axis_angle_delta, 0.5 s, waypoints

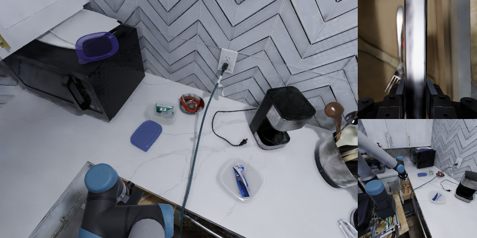R 229 266 50, 0 0 -100, -100 9 0, 17. Camera 157 12 827, 53 24 -81, 41 -91 0

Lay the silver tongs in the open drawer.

position: 0.2 0.1 -12.5; rotation: -0.41 0.85 0.33 0.1; gripper: 0.0
